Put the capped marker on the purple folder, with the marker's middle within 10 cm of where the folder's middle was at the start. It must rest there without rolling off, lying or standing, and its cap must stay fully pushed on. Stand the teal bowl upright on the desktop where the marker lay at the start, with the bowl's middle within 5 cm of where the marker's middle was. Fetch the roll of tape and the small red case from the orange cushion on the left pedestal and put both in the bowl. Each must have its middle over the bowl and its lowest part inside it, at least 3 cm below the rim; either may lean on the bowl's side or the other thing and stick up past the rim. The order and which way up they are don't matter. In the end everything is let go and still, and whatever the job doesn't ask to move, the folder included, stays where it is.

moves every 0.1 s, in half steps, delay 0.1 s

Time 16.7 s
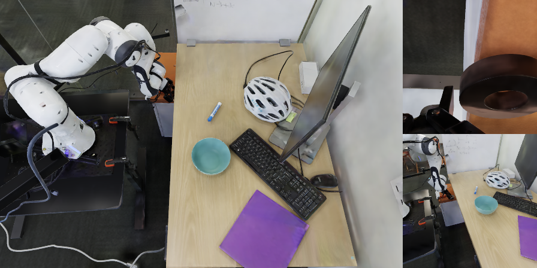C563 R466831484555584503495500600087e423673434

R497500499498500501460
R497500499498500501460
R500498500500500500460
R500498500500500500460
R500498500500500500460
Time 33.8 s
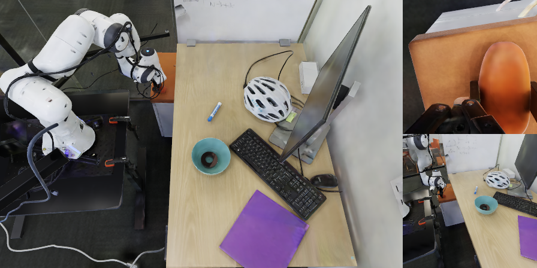C563 R437829497501600507516493598046e410667444

R499390446498500501490
R498372420497500503490
R499364403497500505490
R502360392496498508490
R504360387496496508490
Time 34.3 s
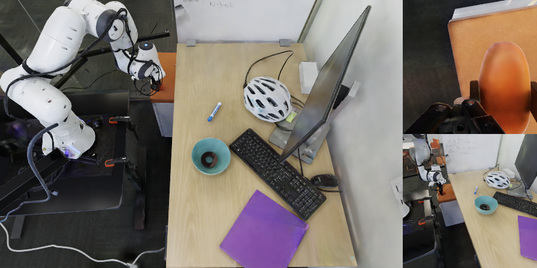C563 R439812487501600505518495598046e411650439

R504358387495494510490
R505356391496492512490
R508356394498490511490
R515356396498490511490
R524362397499490509490
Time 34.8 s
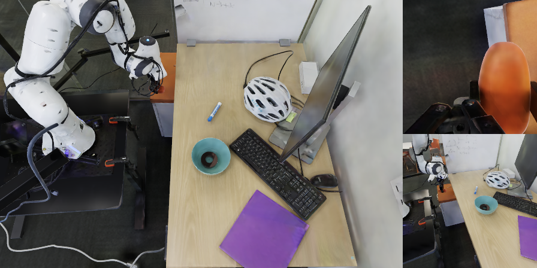C563 R442789466494600500519501598046e412627422

R533368398500490506490
R543378401501490504490
R549386401501490504490
R560394404503490501490
R569400405503492501490
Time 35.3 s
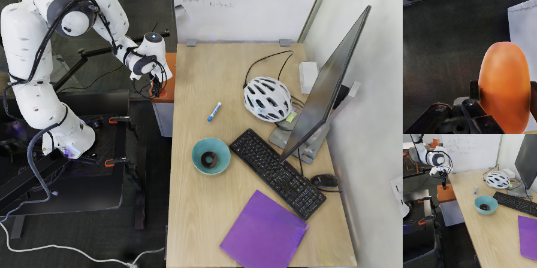C563 R449769445490599496517506598046e408609402

R581408403506494498490
R589416402506494498490
R598426397507494496490
R603432391509494495490
R610440387511494494490
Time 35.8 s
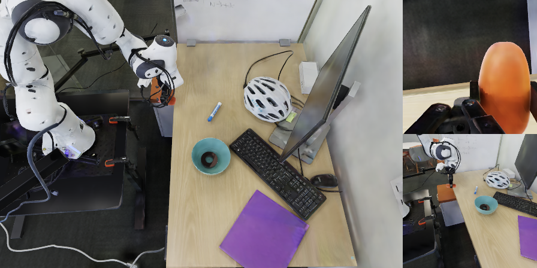C563 R463754422490599494516507598046e402602389

R615444383511494494490
R622448381510496492490
R626454379510496492490
R628460379512494492490
R630464378512494492490
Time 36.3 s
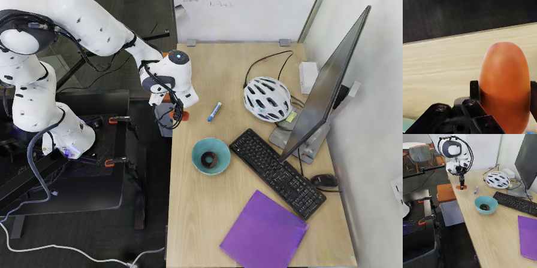C563 R480746395493600496516505599046e401600380

R634474377512494492490
R639484373512494492490
R638504377512492492490
R639520379512492492490
R623546402510492492490
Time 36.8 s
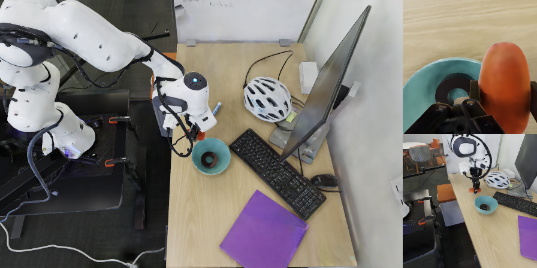C563 R497740368497600500517501599046e406603373

R609566423510494492490
R586592460509494495490
R569610485506494494490e596578491
R560612503506494492490e588576498
R555608507505494490490
